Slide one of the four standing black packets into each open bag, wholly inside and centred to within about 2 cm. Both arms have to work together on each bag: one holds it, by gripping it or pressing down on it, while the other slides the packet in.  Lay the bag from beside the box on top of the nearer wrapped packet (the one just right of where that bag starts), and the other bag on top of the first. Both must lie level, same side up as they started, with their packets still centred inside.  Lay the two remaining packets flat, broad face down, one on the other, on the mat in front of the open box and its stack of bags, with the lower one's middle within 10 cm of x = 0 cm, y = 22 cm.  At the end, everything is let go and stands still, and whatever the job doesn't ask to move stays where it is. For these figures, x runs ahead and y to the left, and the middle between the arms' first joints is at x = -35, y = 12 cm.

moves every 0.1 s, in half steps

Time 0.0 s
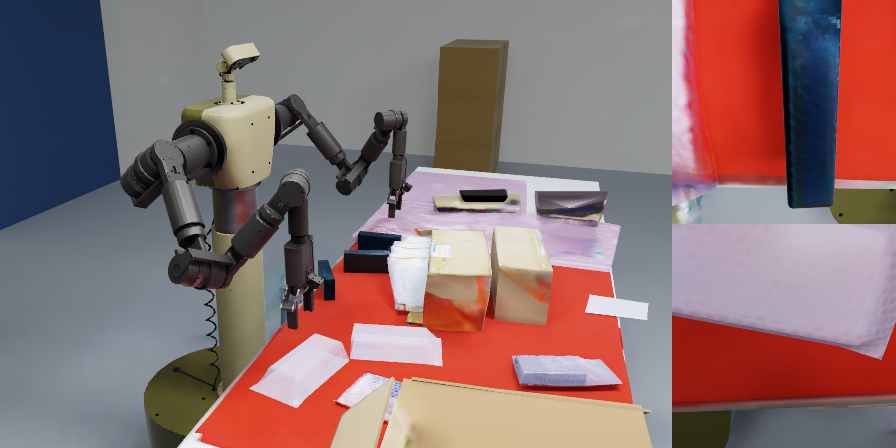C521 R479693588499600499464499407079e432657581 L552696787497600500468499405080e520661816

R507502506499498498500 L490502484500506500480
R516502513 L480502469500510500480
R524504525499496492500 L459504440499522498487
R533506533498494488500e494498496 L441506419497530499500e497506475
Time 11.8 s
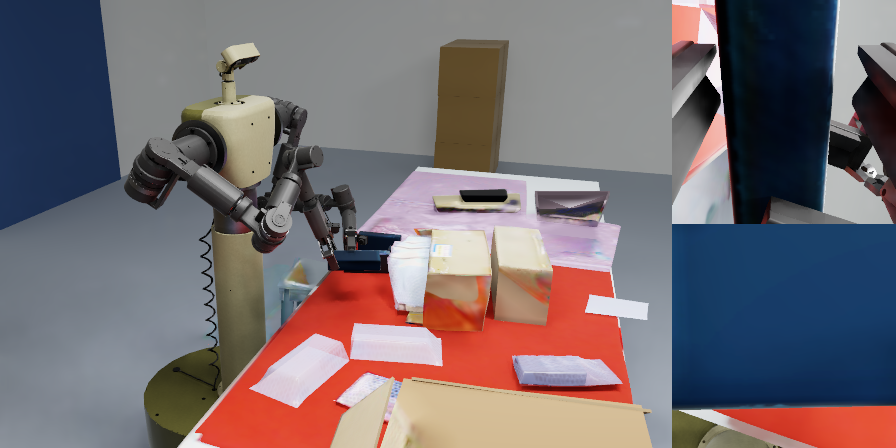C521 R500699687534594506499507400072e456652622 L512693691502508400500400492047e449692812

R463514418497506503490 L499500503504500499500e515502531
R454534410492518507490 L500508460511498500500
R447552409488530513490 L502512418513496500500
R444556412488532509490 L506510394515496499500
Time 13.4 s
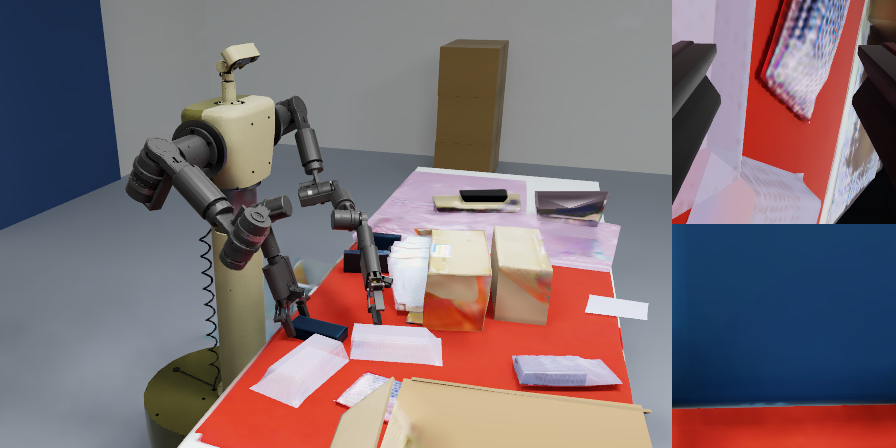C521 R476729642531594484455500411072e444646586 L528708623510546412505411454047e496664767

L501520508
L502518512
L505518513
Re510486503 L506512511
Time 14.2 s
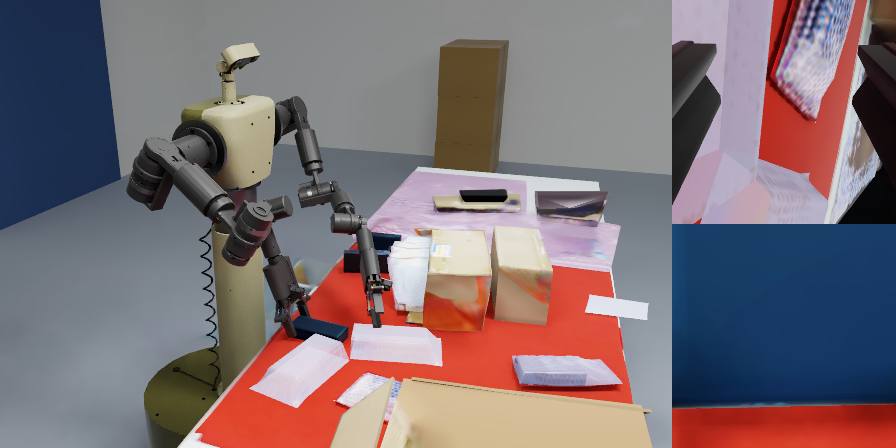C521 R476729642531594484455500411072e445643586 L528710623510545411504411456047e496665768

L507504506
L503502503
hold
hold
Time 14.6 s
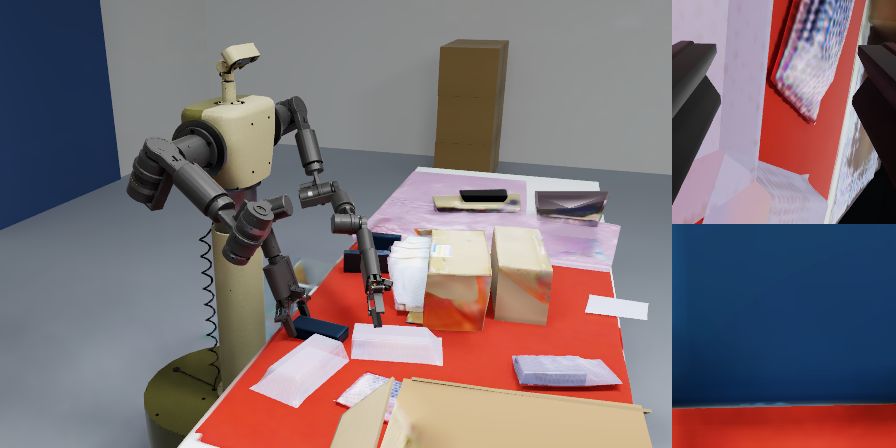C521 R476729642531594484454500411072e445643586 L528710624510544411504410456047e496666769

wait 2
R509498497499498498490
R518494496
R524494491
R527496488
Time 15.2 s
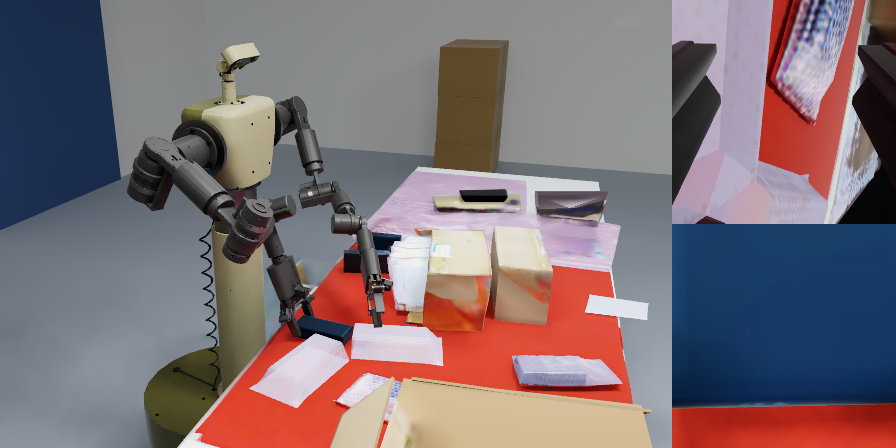C521 R479728641532593484456500410072e446642585 L528710624510544411504410456047e497666769

R531498486e508474493
R533500486e508472493
R537500484500498500490
R541502483500496500490
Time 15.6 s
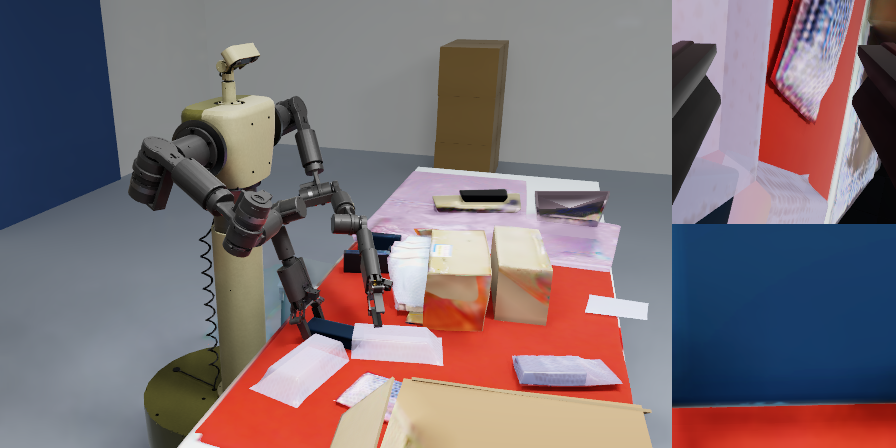C521 R488728637532593484457500410072e446636583 L528710624510544411504410456047e497666769

R541502479500492500490
R542500476500488500490
R542500474500486500490
R542500474500484500490
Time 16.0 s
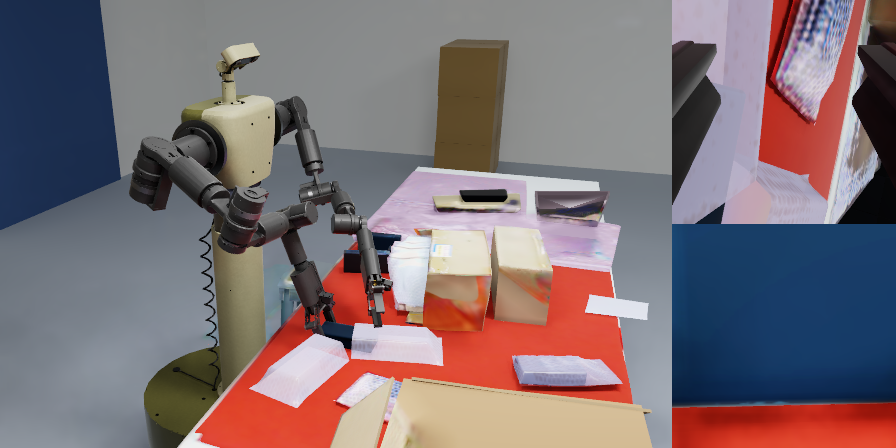C521 R495729633533593487465499406072e444633579 L528710624510544411504410456047e497666769

R544500475500482500490
R544500475500484500490
R543500478500484500490
R542500480500482500490
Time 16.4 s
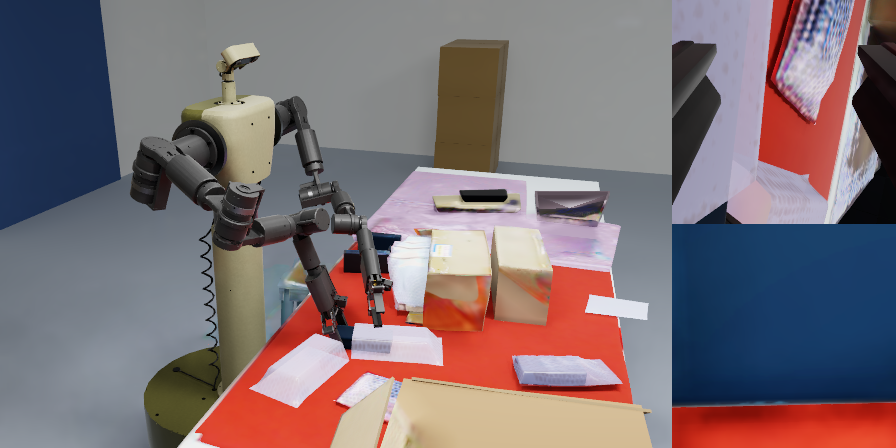C521 R506729628535594492480499402072e442630575 L528710624510544411504410456047e497666769

R531500485502486499490
R519500489502492499490
R511500494
hold
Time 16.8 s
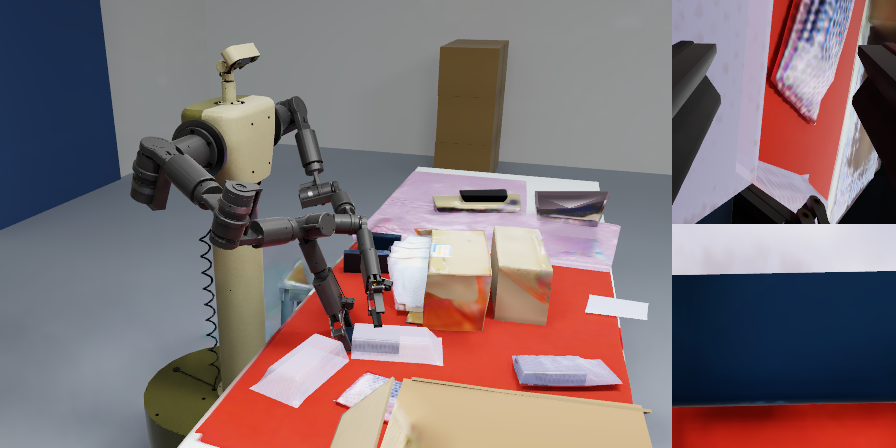C521 R510729626535593495486500401072e441629574 L528710624510544411504410456047e497666769

hold
hold
R500500500500500500514
R500500500500500500507
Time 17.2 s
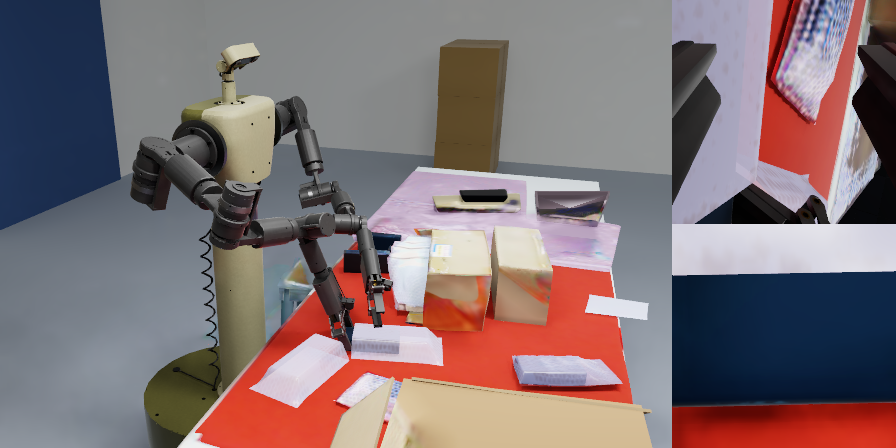C521 R510729626535593495485500401072e441629574 L528710624510544411504410456047e497666769

R500500500500500500506
R498500501500500500505
R500500500
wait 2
R494484502
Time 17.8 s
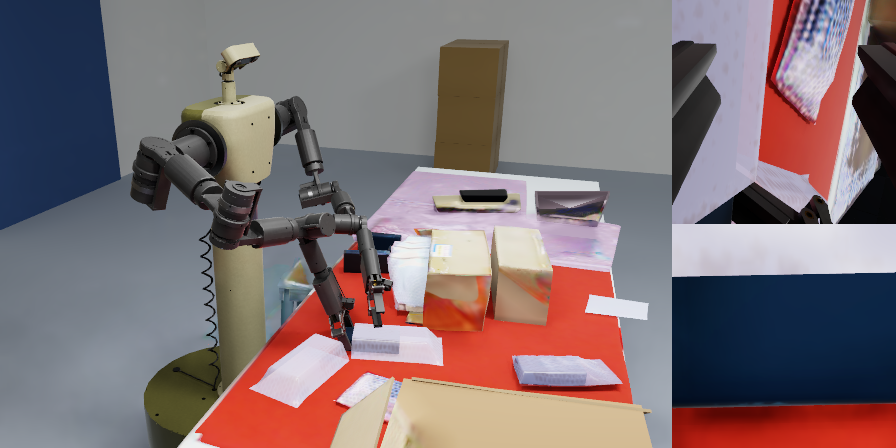C521 R510728626535593495486500401075e441628574 L528710624510544411504410456047e497666769

R488470502
R483462500486490497500
R480458499475480494500
R485470499459468492500
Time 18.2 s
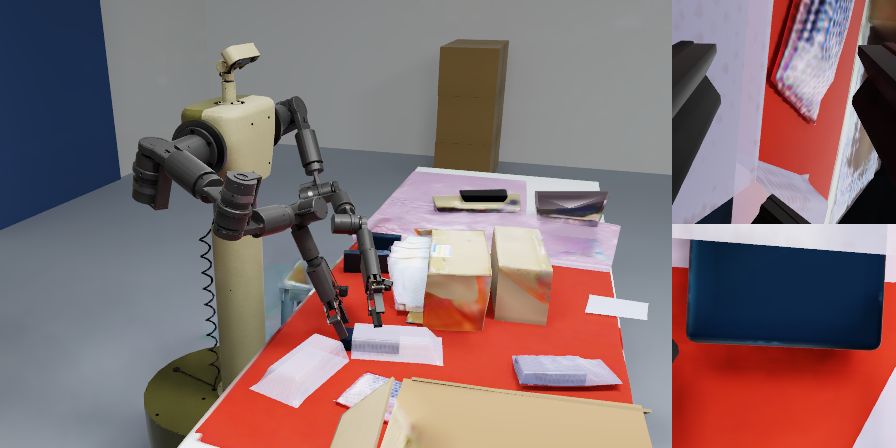C521 R507720626539591486496486401075e444624576 L528710624510544411504410456047e497666769

R488482496445458490500
R491486499443454489500
R491486499443454489500
R490486502443454489500
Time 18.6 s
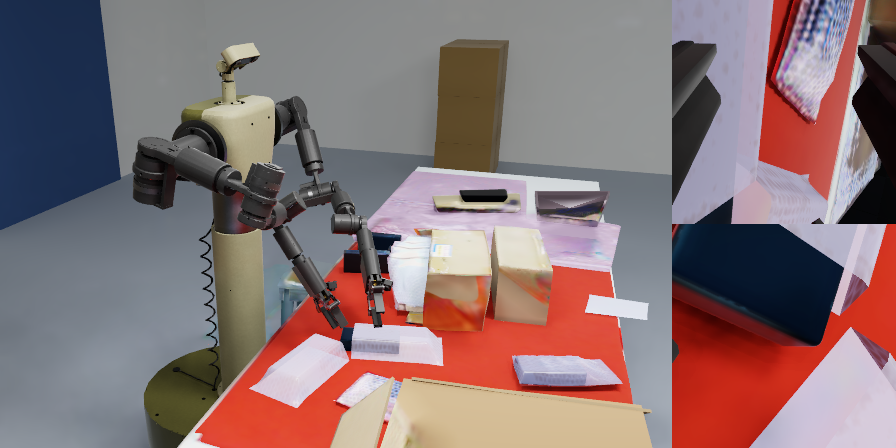C521 R504717624552578467521450416075e455623588 L528710624510544411504410456047e497666769

R488486502445454488500
R488486502445454488500
R490486502445454488500
R491490503452460490500
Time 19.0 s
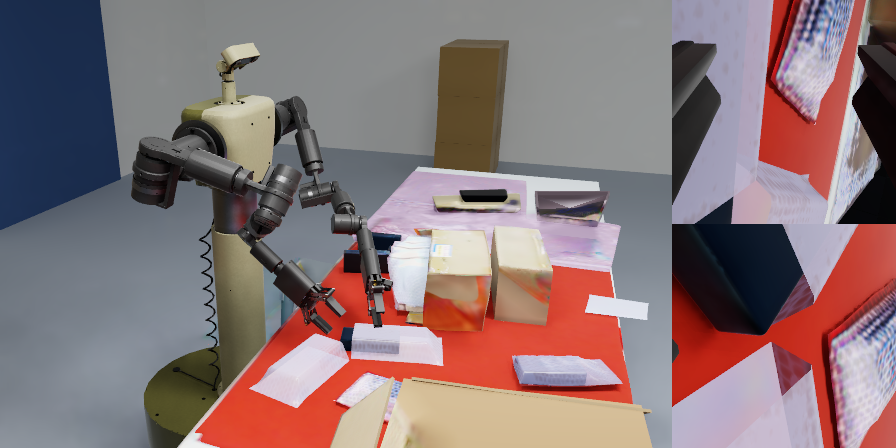C521 R502714624574554459539417461075e462628605 L528710624510544411504410456047e497666769

R491492505457466492500
R492492503466472493500
R492494503475478494500e493532511
R497496503482486496500e490528497
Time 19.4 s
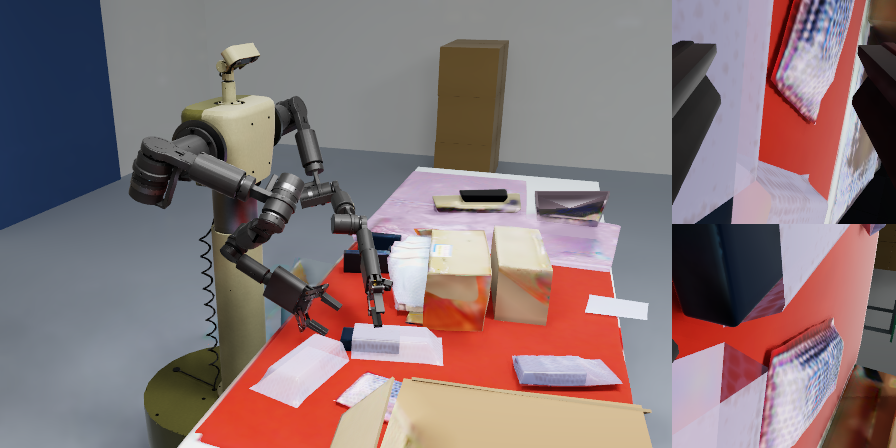C521 R500712624583541463540409490075e463634612 L528710624510544411504410456047e497666769

R496498501490492497500
hold
hold
hold
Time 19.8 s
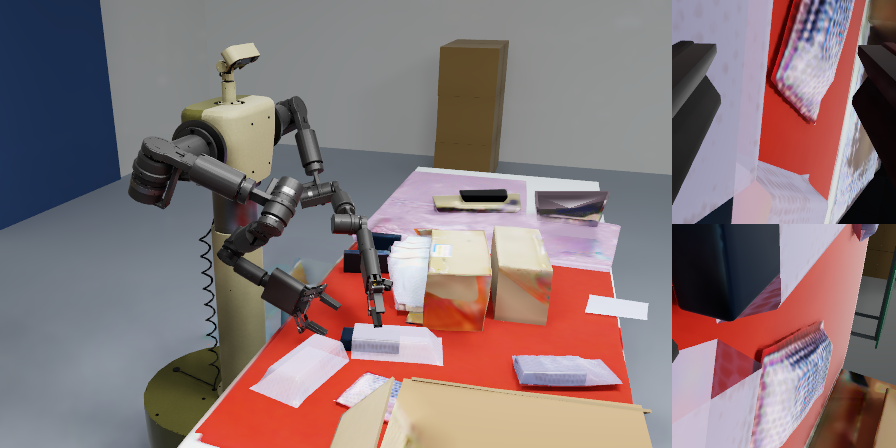C521 R500712624585539464539408494075e462636612 L528710624510544411504410456047e497666769

hold
R500500500500500500460
R500500500500500500460
R500500500500500500460
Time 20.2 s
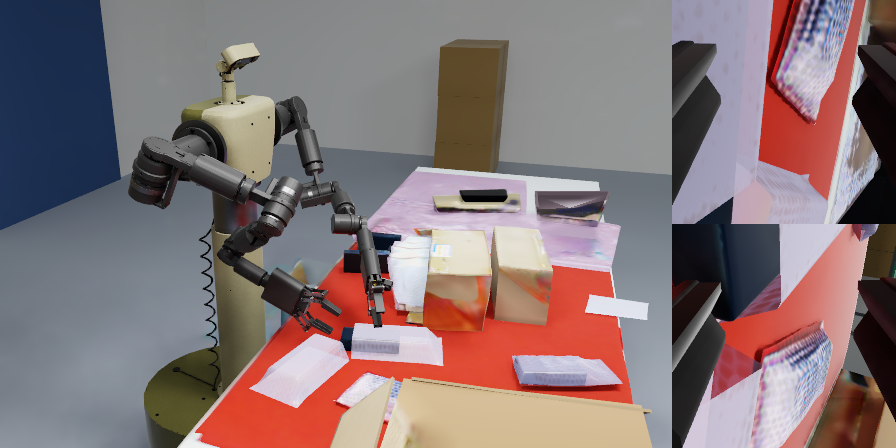C521 R500712624585539464539408494037e462636612 L528710624510544411504410456047e497666769

R500500500500500500477
hold
hold
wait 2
R502508499498500494500
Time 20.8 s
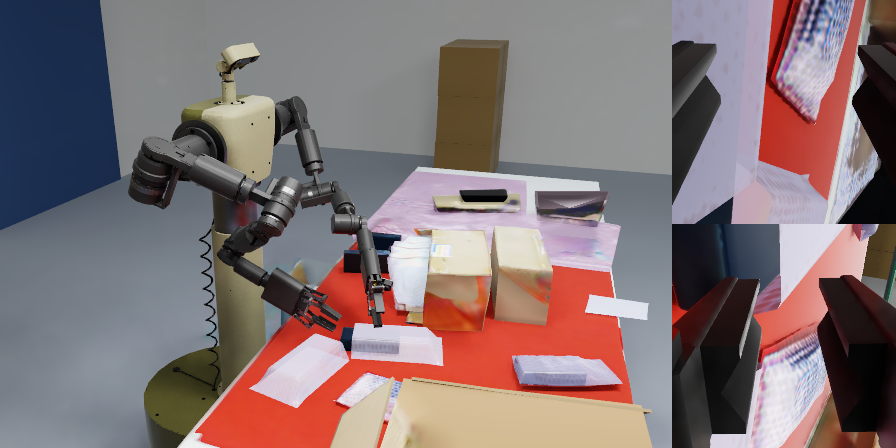C521 R500712624585539464539408494021e462636612 L528710624510544411504410456047e497666769

R502514499498500488500
R500520500498500484500
R502524499498502482500e468566501
R509522501498500484500e468558493
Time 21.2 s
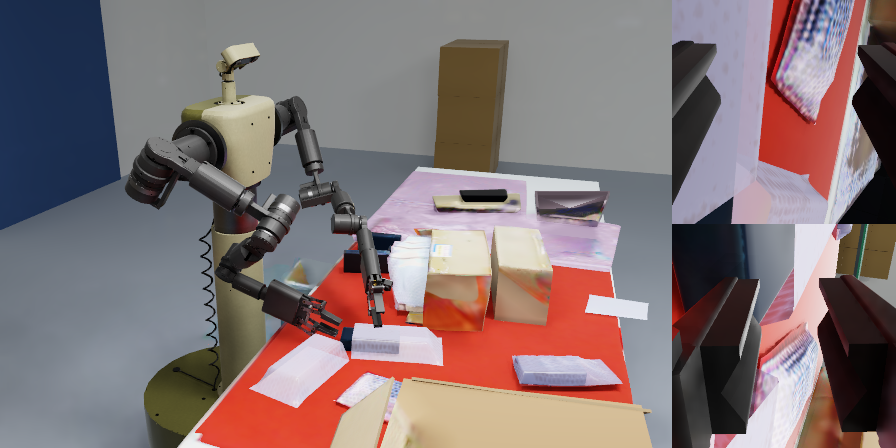C521 R501716624589528463528404496021e458647614 L528710624510544411504410456047e497666769

R512518498499500485500
R532510495500500494500
R550504492
R557500492e501488478
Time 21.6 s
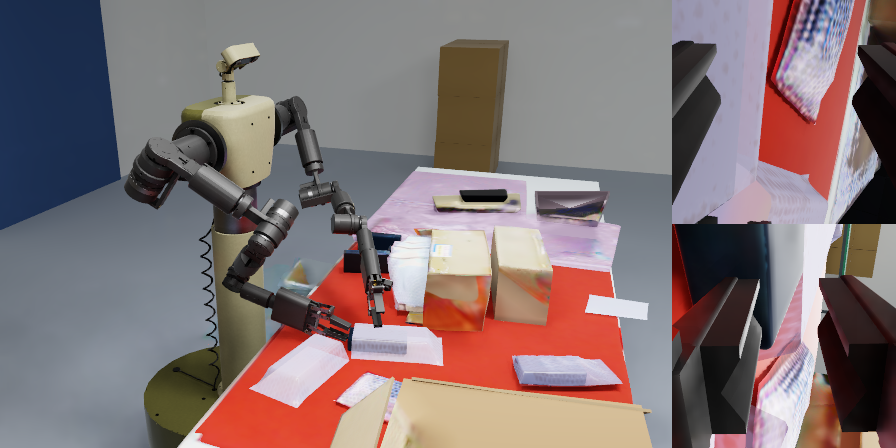C521 R509719623590523463523403497021e457649613 L528710624510544411504410456047e497666769

R557500492e497492475
R552500492
R549500493
R535500496
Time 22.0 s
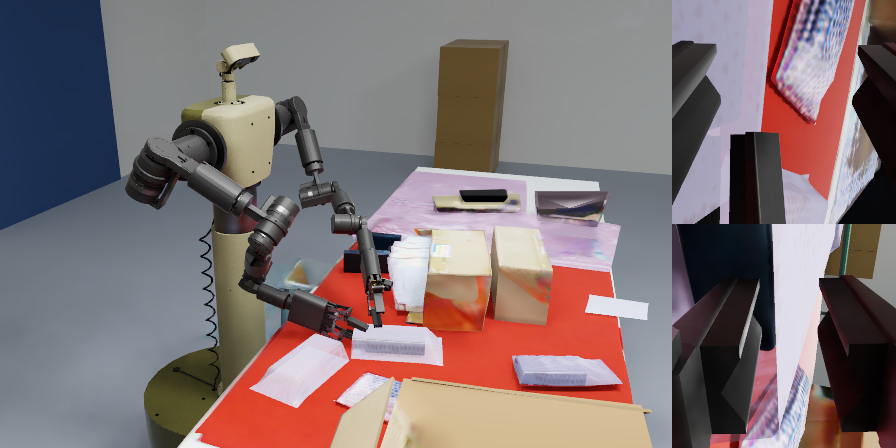C521 R519719622590522463523403497021e457647610 L529710624510544411504410456047e497666769

R521500499e495504491
R508494499498500494500e488514491 L500484506
R502486499498500490500 L498470513
R500482500500500487500 L500460517
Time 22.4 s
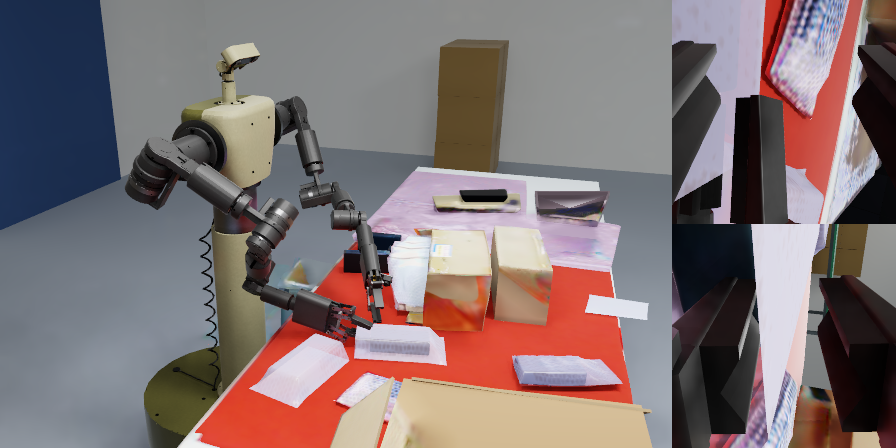C521 R522717621591519463519402498021e456648609 L528707625510545411504411455047e497667771

R500482500500500487500 L498454518
R500484500498500490500 L498466513
R500488500499500492500 L501480508
R500494500e490512495 L501490504
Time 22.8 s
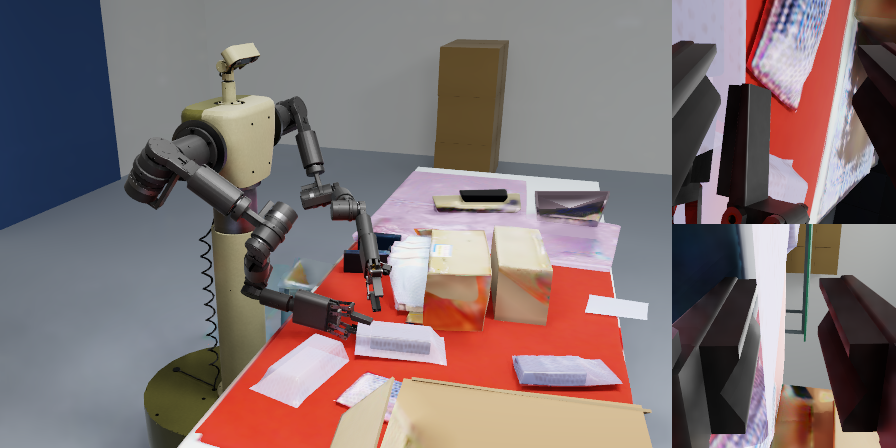C521 R522714621592511463511401498021e455650610 L528700629510545411503411455047e497669774

Re491508493 L500496500
hold
hold
hold
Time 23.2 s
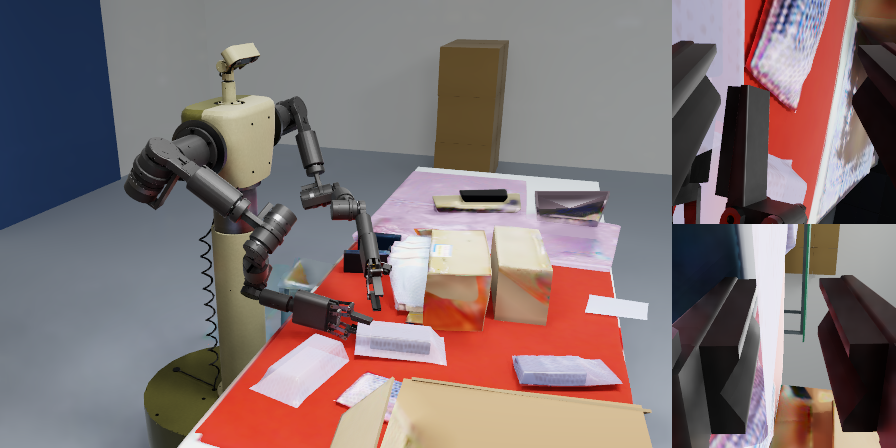C521 R522714621592510463511401498021e454651609 L528700629510545411503411455047e498669774

R500500500500500500478 L496498518504502501512
R500500500500500500478 L492500537510502503512
R500500500500500500488 L487502571518502504509
L479502599527506505500
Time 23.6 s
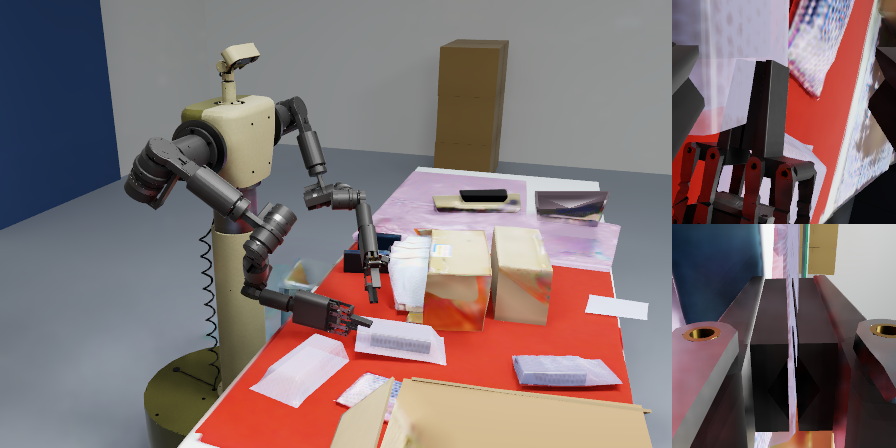C521 R522713621592510463510401498002e454651609 L526699637508551415505414449058e500670779

L481504616532508505500
L486504624534506505500
R500484500499502496498e493506492 L493502626534506505500e529490532
R500470500499502492498e495504491 L497502627534508505500e526486525
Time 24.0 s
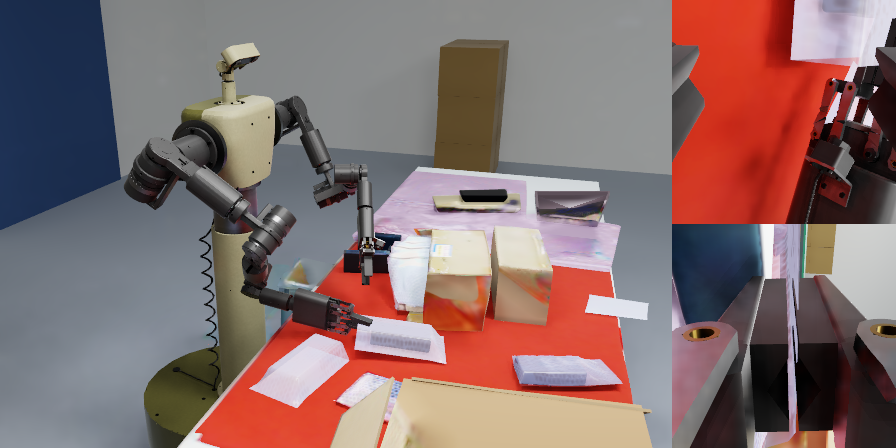C521 R522712621592509462510401499002e453651608 L522701664501572430505430428058e508668788

R497460480500504489498 L499500624534506507500
R494452462498508490498 L506500626534506507500
R493462428498518494498 L514498625534508505500
R490474402499524498498 L520498625534508505500e531470516
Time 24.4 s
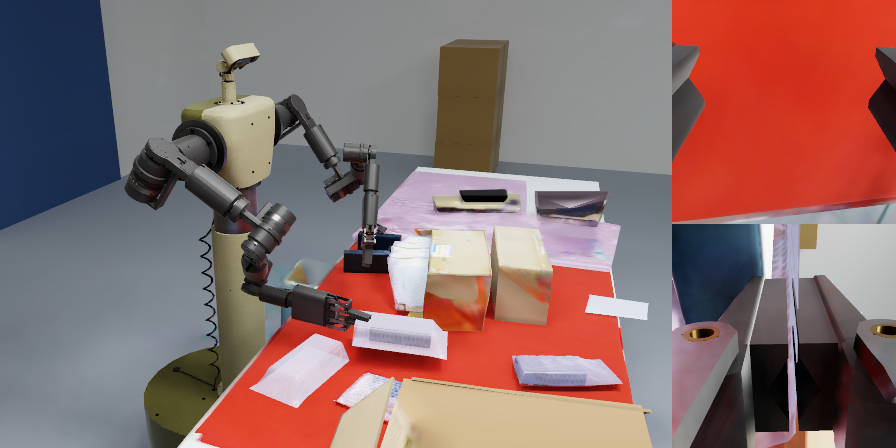C521 R520704610588504453504400500002e453649604 L524701695493589454503455411058e518661794

R487486388502526499498 L524498623534506507500e526472514
R488496385502526499498 L526498623534506507500
R487498388500526500498 L533496620532508505500
R487498394500524500498 L537498619532506505500
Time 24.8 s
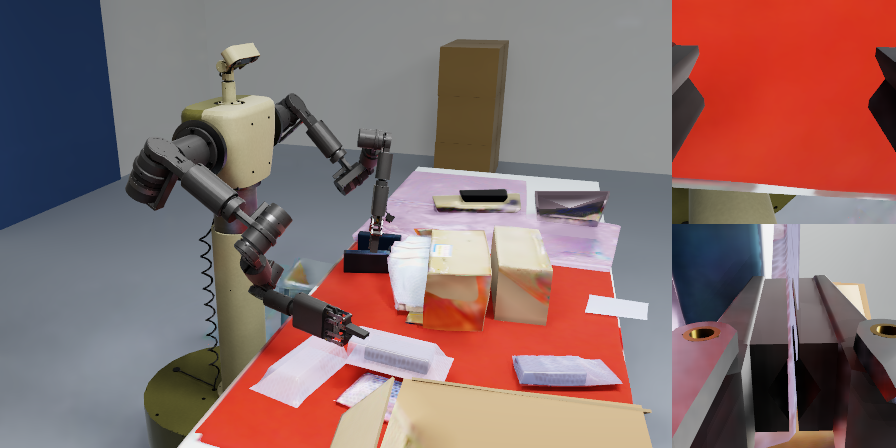C521 R517703586578505437505400498002e450646595 L530701722487597479500479402058e524653798

R489498410500520500498e479494461 L538498605530504506500
R491498424500518500498e479496467 L538498593527504505500
R492502443503514501498 L531498574520504503500
R494504460501510502498 L525498557516504503500
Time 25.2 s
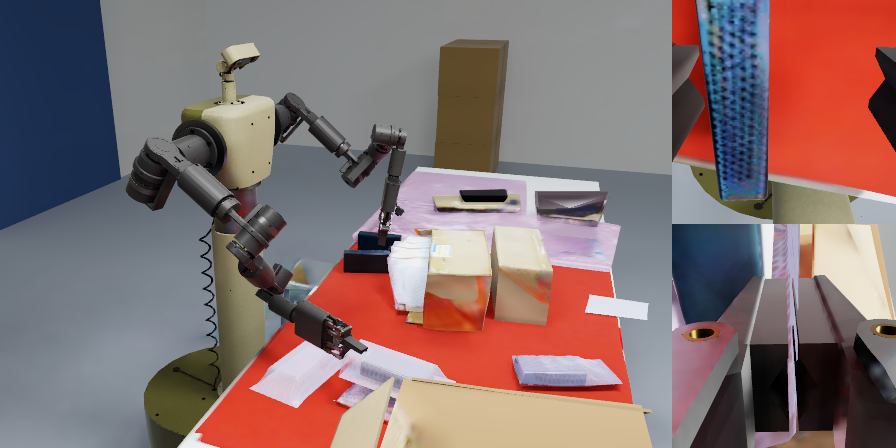C521 R515703571570506428505400497002e447644589 L537701740483599497497497400058e529646801

R498510477501504504498 L518498538511502502500
R499518492504502505498 L513498523506500500500
R499520498504500505498 L504500511
R500518500
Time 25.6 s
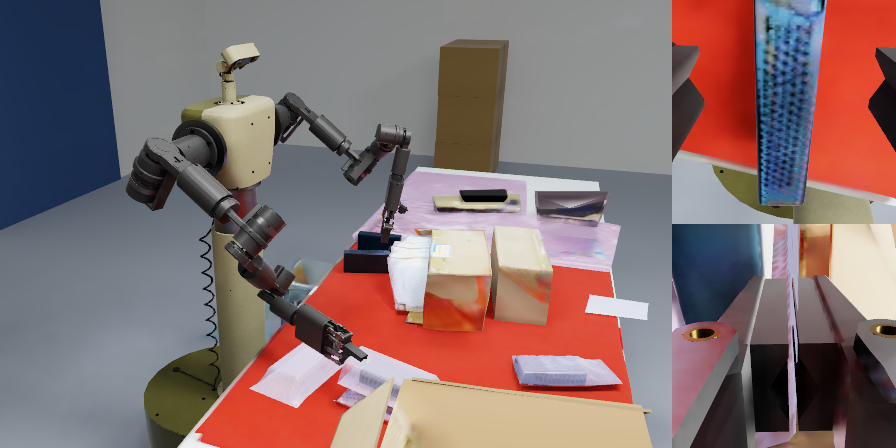C521 R515707569568509428508400495002e446644588 L539701745483599501497501400058e530645802

R499508498
hold
hold
hold
R502500499501500502534
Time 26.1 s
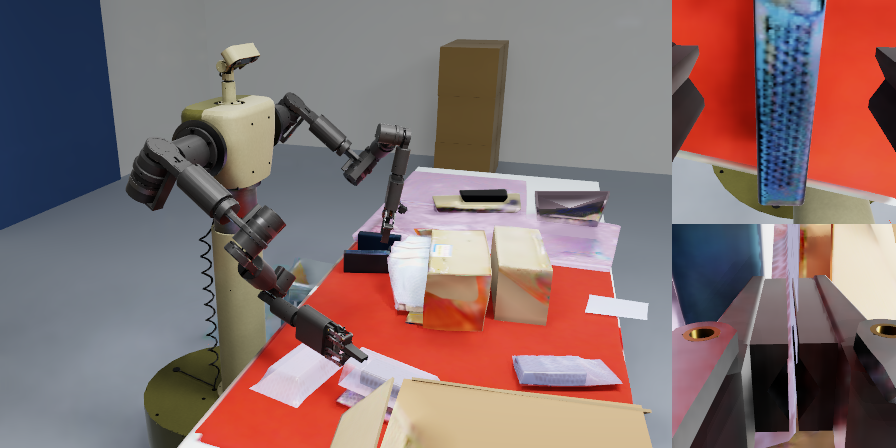C521 R515707569568509428508400495002e446644588 L539701745483599501497501400058e530645802

R502500499501500502534
R500502500500500500528
R500500500500500500509
hold
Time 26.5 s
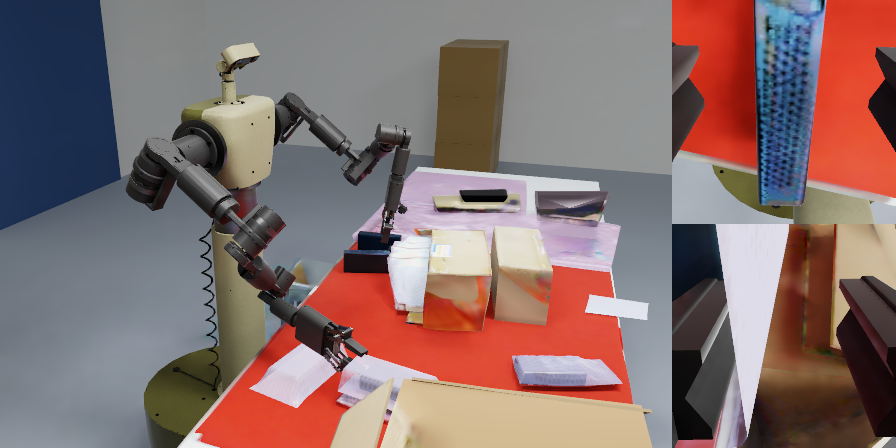C521 R515707569568510428509401495035e446644587 L539701745483599501496501400058e530645802

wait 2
R501504502504500505500
R500508500508500510500
R502508499509500512500
R502510499509502514500
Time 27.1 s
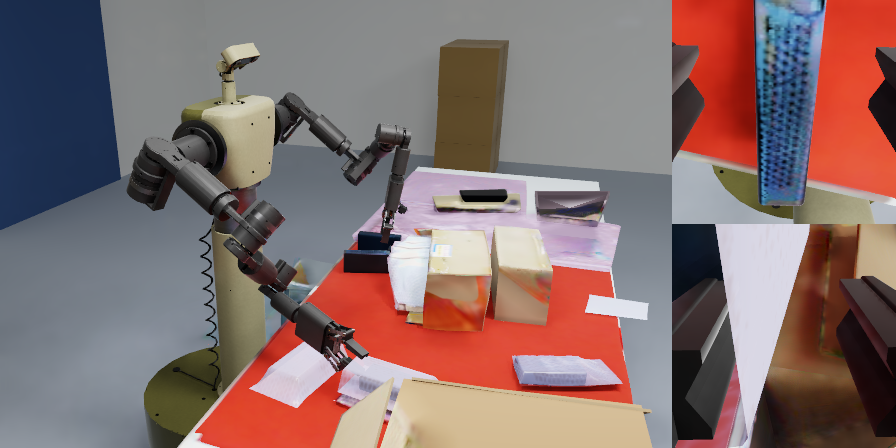C521 R515709569567519428516402490035e446640585 L539701745483599501496501400058e530645802

R500510500509502514500
R498508501509500514500
R480500509505500509500
R464492519502500506500
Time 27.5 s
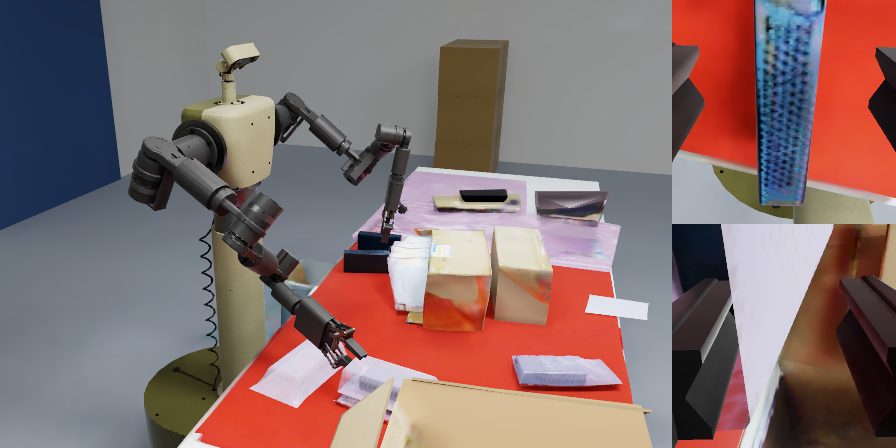C521 R513709571565528429524404484035e447636583 L539701745483599501496501400058e530645802

R458480526
R457468528
R459460551502510493500
R464456575504520488500
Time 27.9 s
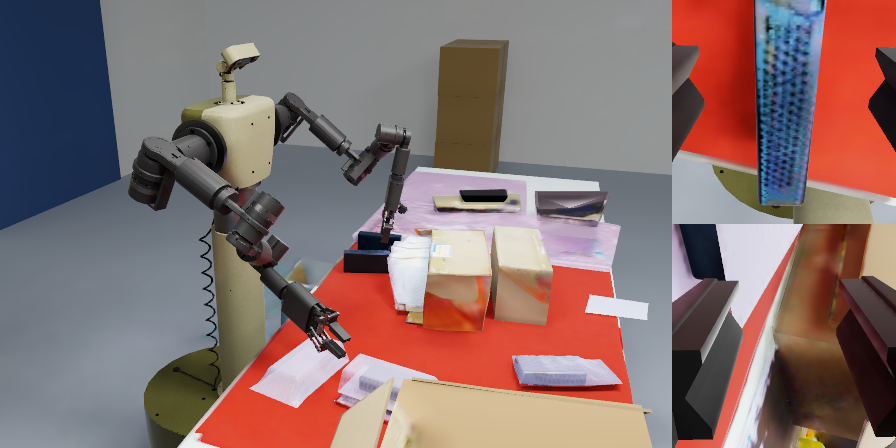C521 R504702580562526426520404483035e449638588 L539701745483599501496501400058e530645802

R469472601509530484500
R470488615510536481500
R470504622510536481500
R470512622510536481500
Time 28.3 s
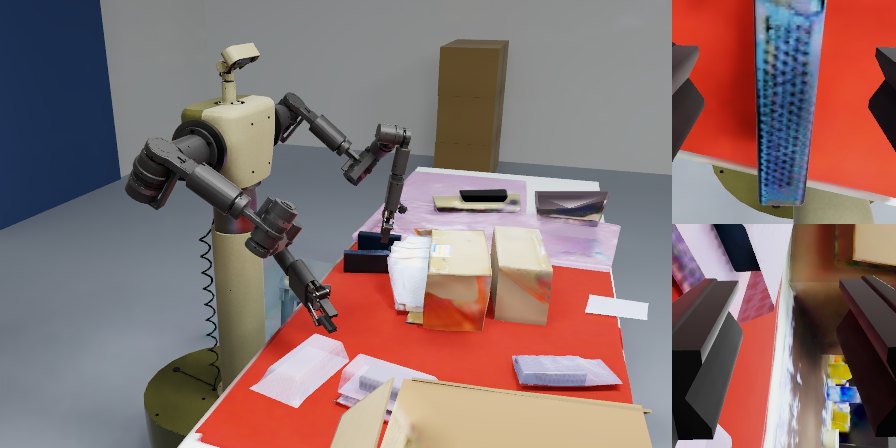C521 R497700604544524413500404473035e454650614 L539701745483599501496501400058e530645802

R469522620510536481500
R470530615510534481500
R477534589508526486500e467536621
R484538566507520491500e450544597
